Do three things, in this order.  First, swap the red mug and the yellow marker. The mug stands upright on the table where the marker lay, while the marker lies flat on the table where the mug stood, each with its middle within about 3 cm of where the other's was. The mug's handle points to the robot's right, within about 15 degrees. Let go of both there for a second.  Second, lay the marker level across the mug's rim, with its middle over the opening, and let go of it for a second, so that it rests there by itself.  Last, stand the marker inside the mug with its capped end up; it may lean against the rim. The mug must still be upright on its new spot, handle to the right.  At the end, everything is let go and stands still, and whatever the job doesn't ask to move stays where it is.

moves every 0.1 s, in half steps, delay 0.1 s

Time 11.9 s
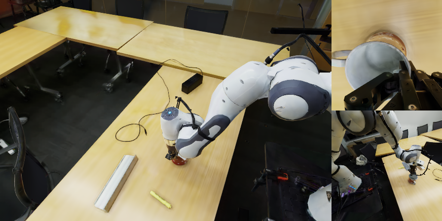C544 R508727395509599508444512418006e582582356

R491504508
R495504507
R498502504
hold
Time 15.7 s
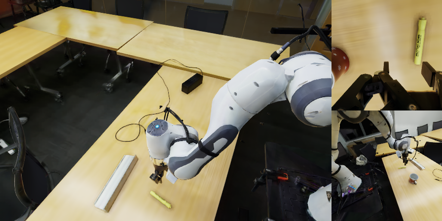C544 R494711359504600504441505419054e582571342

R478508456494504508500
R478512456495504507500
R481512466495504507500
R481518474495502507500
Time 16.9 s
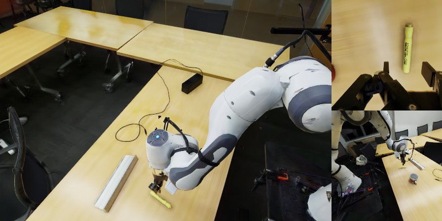C544 R493716351503600502440503420054e579574340

R476508494497502505500
R476508494497502505500
R476508494497502505500
R480508496
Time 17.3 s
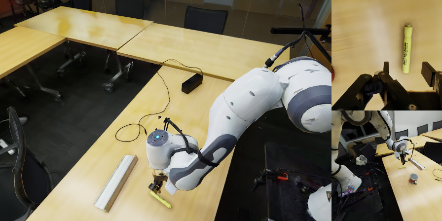C544 R492716351502600501439502421054e579574340

R485506497
R492504499
R496502501
hold
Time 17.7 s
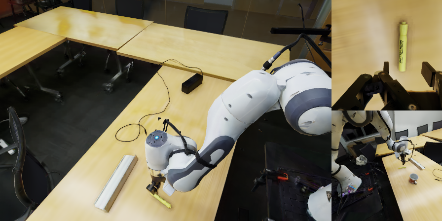C544 R490717350500600500438500421054e578576340

R501498504
R503498503
hold
hold
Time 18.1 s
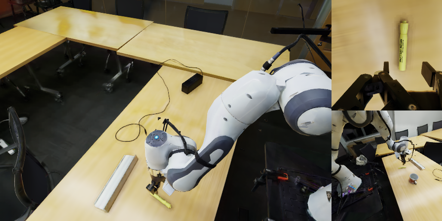C544 R490718351500600500439500421054e578576340

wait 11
R501510489
R496524477
R496552477
R496580480500498500500
R492580488
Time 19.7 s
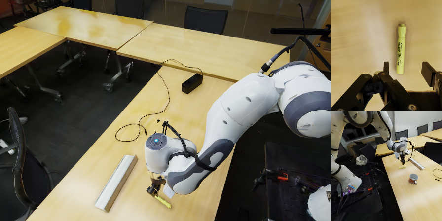C544 R491721347501600500441501420054e577578339

R487588498
R483590504
R481584506
R480580504
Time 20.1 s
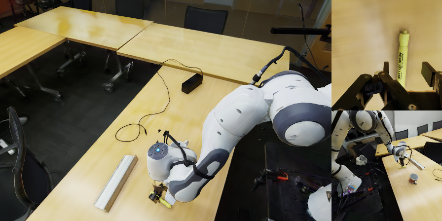C544 R492731347502600500441501420054e574584339

R480564504
R479550503
R481532503
R481520503
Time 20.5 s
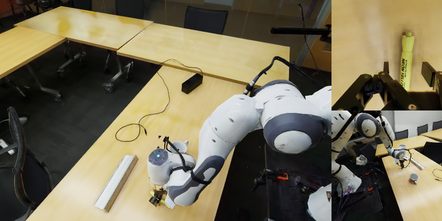C544 R491740347502600499440500420054e571591339

R484512503
R485510504
R487510503501500502460
R488510502501500502460
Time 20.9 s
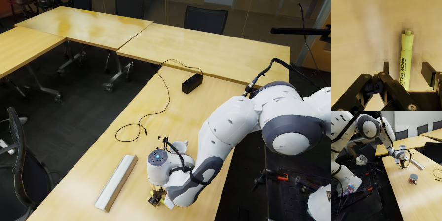C544 R490740347501600500440500420052e571592339

R491510502501500502460
R494508502501500502460
R496506501501500502469
R498502501501500502479
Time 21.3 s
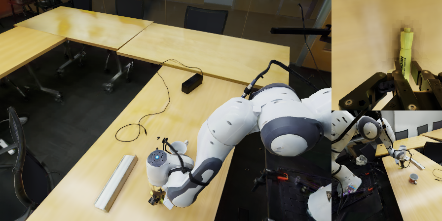C544 R489742347500600500440500420015e571593339

R500500500500502500486
R500500500500502500486
R500500500500502500486
hold
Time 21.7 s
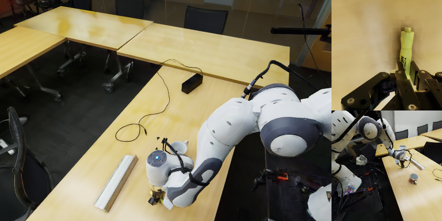C544 R489742347500600500440500420015e571594339

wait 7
R504480502
R505460503
R528448518500502500490
R551436533500504500490
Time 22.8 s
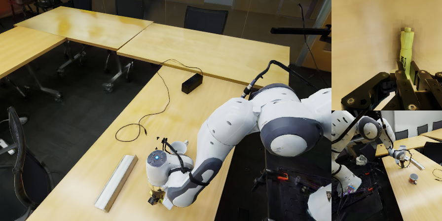C544 R488740348500600500440500420015e571592340

R561442532
R581452539499504498490
R592462543
R601470548500502497490
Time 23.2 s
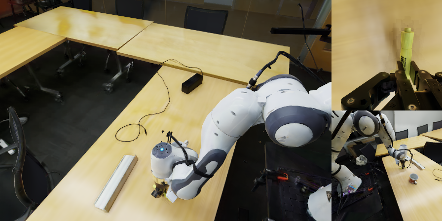C544 R494736353499600500437500422015e574587342

R585472535
R586472537500500497490
R588472538
R595472547500500500490
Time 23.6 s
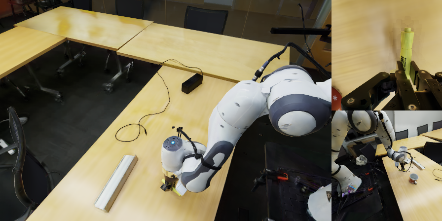C544 R504736360500600500435500424015e577583346

R581472539
R585472541
R586472542502500499490
R594472546
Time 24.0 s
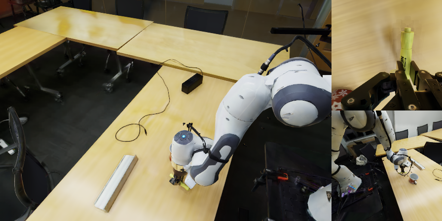C544 R514736367500600500433500426015e580580350

R578472536
R581472539499498498490
R585472541500500500490
R593474547
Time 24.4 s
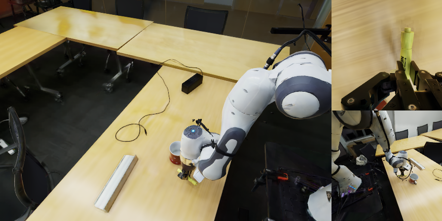C544 R523736373500600500432500427015e583577354

R579474538
R582474538502500499490
R583474539
R591474546502500499490
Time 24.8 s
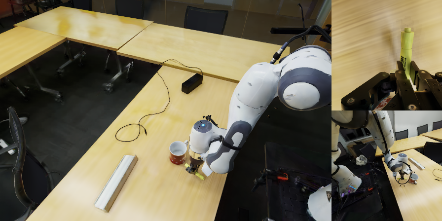C544 R533736380500600500430500429015e587575358

R575474536
R578474539500500500490
R582474541
R584476544500500500490
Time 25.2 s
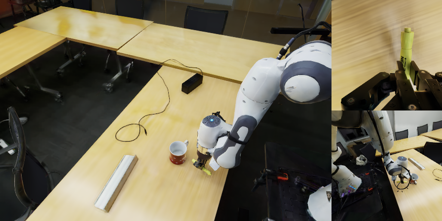C544 R543736387500600500428500430015e591574362

R583484542
R574490534500500500490
R560494525
R543494513
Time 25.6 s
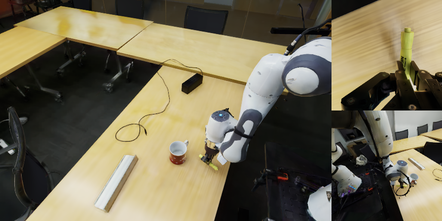C544 R554737394500600500427500432015e596573367

R532500507
R524506503
R521510503502498499490
R521512503
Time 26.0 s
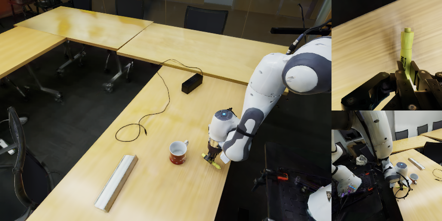C544 R556738395500600500426500432015e597573368

R517512504
R512514505
R510510505
R508510506
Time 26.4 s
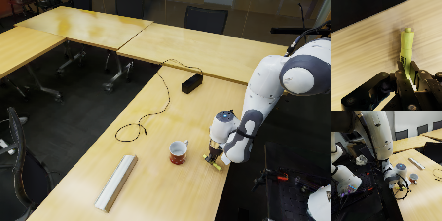C544 R557740394500600499426500433015e596575369

R506508508
R505504509
R505502509
R506500508
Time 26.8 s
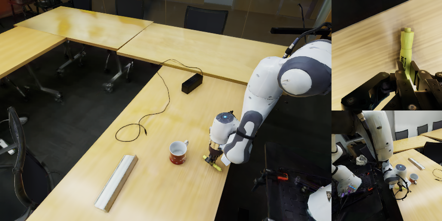C544 R558741394500600499426499433015e596576369

R506500508
R506500508
R506500508
R506500508
R507500505
R504500502
hold
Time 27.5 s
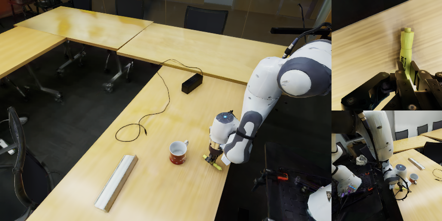C544 R558741396500600501427501432015e596576369

hold
hold
R502500499498500501528
R502500499498500501528
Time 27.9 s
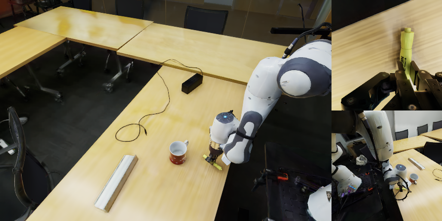C544 R558741396500600501427501431015e595576369

R502500499498502501527
R499500498498502501517
R499498498498502501508
hold
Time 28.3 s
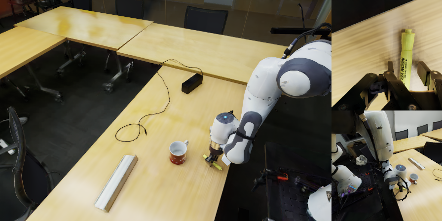C544 R559742396500600500427501431043e595577369

R499496498
R499496498
R497496497
R497496497
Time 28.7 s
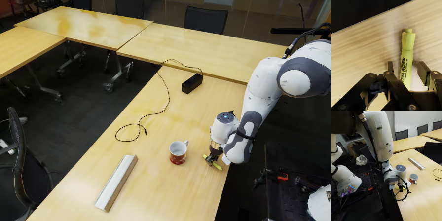C544 R559742396500600500427500432043e596577369

R499498498
hold
R500478500
R500458500
R503416500500500497500
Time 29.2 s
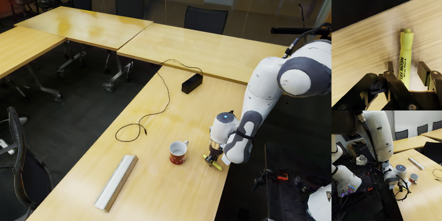C544 R558741396499600500427500432043e596576369

R506382498502500496500
R508356494504498492500
R508342491502498490500
R487360488502500490500
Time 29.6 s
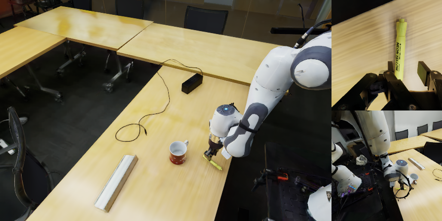C544 R555725397499600502427501431043e601565364

R467382486502500490500
R444426487502500490500
R429460487502500490500
R417486492504502492500
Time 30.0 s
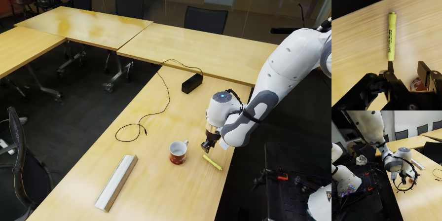C544 R549711397501600503429503430043e605556357

R409500498504504492500
R405510502504506492500
R404516508504506492500
R401518510505506490500
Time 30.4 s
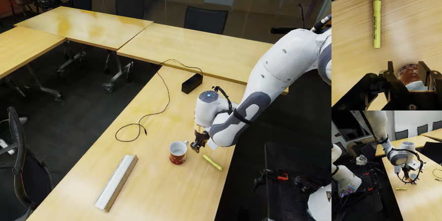C544 R535709395502600505429505429043e600558354

R400520512505504490500
R400518512505504490500
R404518514505504490500
R414518516505506490500
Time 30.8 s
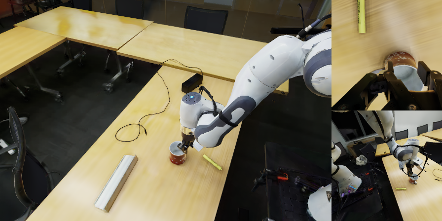C544 R520709395504600506430507429043e594564354

R426518515505506490500
R439516515506506492500
R452516515505506493500
R461512512505506493500
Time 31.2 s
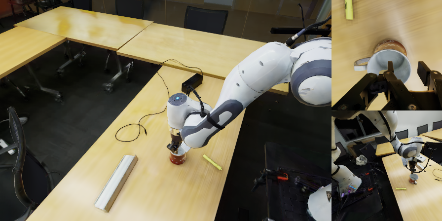C544 R512710395505600506430508429043e589568353

R469510513505506493500
R472508511505506493500
R477508509505506493500
R478508508505506493500
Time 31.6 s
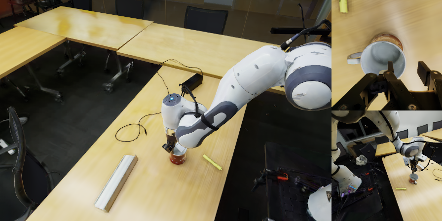C544 R507711396506600506430509429043e587571353

R478508508505506493500
R481508508505506493500
R487508509505506493500
R494508508505506493500
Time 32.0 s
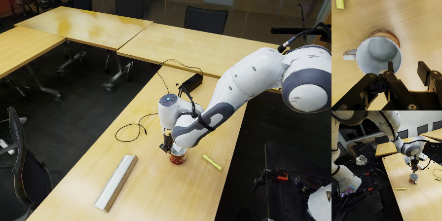C544 R504711396506600507430509429043e586573353

R496506508505504493500
R498506507505504493500
R500504506505504493500
R500504506503504495500
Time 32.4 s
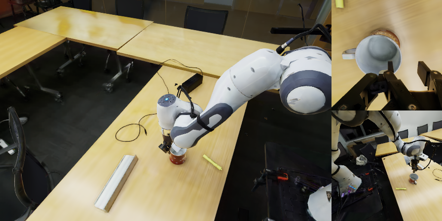C544 R504711396507599507429510430043e585574353

R498504504
R501502504
R501502504
hold
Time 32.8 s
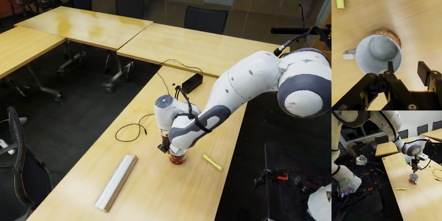C544 R503712397509599508429512431043e584575352

hold
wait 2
R503518500
R504536502
R505556506
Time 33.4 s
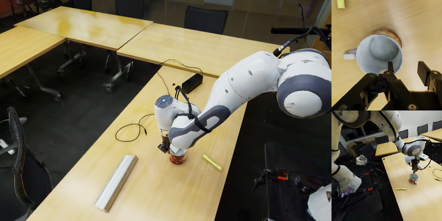C544 R504713397509599508429512431043e583576353

R502570509
R498570513
R495566512
R491550511504498505500
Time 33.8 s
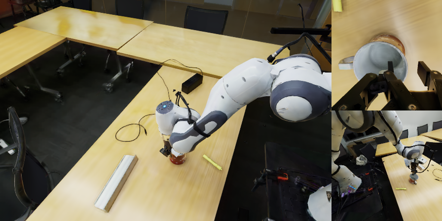C544 R506723397511599507429513431043e581582354

R488536510504498505500
R488520510504498505500
R488508508504498505500
R490502506504498505500
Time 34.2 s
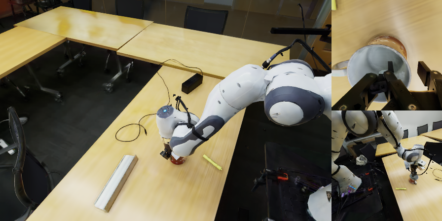C544 R506727397511599507428513431043e580585355

R490500506504498505500
R492502506504498505460
R494502505504498505460
R495502504503498503462
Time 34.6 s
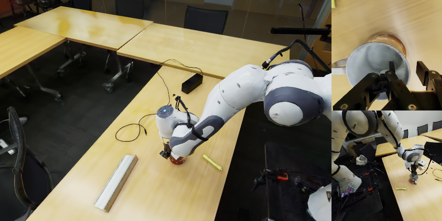C544 R505727398510599507428513431034e580585355

R498502501501500502471
R500502500501500502481
R503500500501500502490
R502500499500500500495
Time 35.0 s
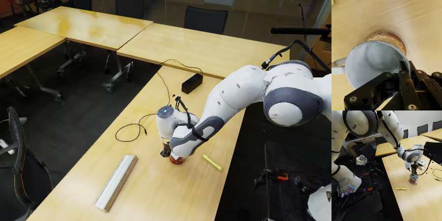C544 R504727398509599508429513431006e580586355

R504500499500500500495
R504500499500500500495
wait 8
R503478497500496500495
R502456496500494500495
R497436471500488500495
R490418448500482500495
R484422422497478500495
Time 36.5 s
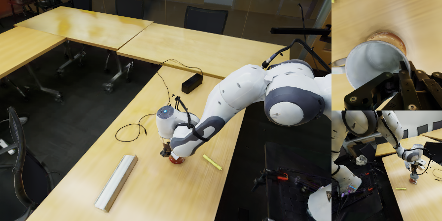C544 R503725397508599510431513429006e580584353

R481436403497476500495
R484452398497476497495
R493464424497482497495
R493470427499482498495
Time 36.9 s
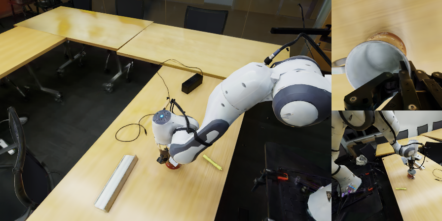C544 R499720384507599510437513423006e580579349

R490472430499482498495
R484472419499480498495
R487470435499486498495
R484468429500484500495
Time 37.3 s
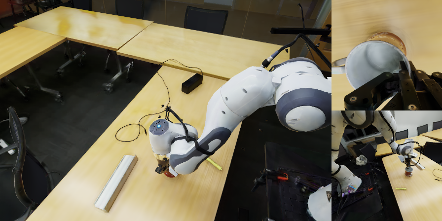C544 R497720373507599511444513418006e578578344

R485468426500484500495
R483468418500482500495
R486470434499486498495
R486470431499486498495
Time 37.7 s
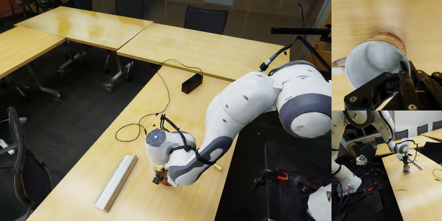C544 R494720362506599511451513414006e577578340

R484470429500486500495
R481470419500484500495
R485470436500488500495
R484478435499486498495
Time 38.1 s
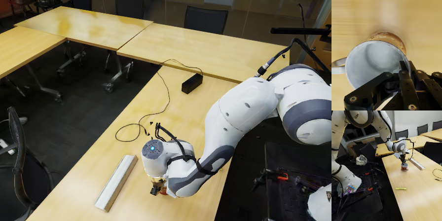C544 R491720350505599511458512410006e576578335

R484482440499486498495
R483486443499486498495
R485488455502488499495
R487500469502490499495
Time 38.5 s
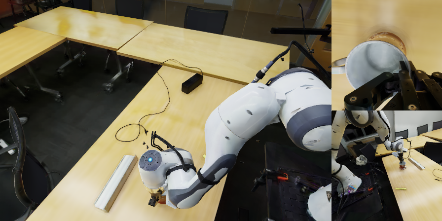C544 R489720340504599511465512407006e575578331

R489508481500492497495
R487514490499494498495
R483514496
R480510496500494500495
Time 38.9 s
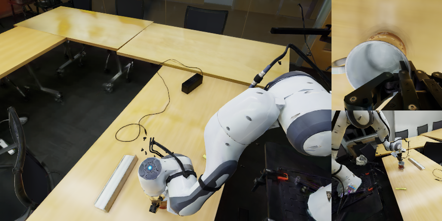C544 R489722337505599512467513406006e574579330

R479504497
R479504497
R479504500
R480504501
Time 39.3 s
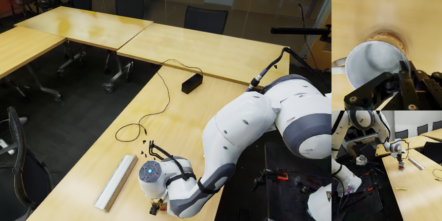C544 R489726336505599512469513406006e573581330

R481498503
R481494503
R480490504
R480486504
